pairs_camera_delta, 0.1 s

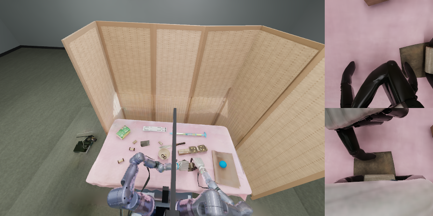R 276 538 1180, -53 60 60, -4 -73 68, 49, tips -11 90 121, -24 131 139, -28 80 91, -40 81 72, -56 80 65. L 178 542 1174, -12 68 72, 99 13 4, 97, tips 38 69 132, 49 153 131, 42 81 77, 52 80 59, 66 80 48. Camera 1233, 2 -70 -72

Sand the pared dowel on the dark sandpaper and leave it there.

R: position x=-21 y=+5 z=-4 rotation rx=-0.5 ry=-1.5 rz=+0.1 grip=-19 thumb thumb_x=+0 thumb_y=+0 thumb_z=+0 index index_x=+0 index_y=+0 index_z=+0 | L: position x=-1 y=+2 z=+0 rotation rx=-0.1 ry=-0.1 rz=+0.3 grip=+6 thumb thumb_x=+0 thumb_y=+1 thumb_z=+0 middle middle_x=+0 middle_y=+0 middle_z=+0
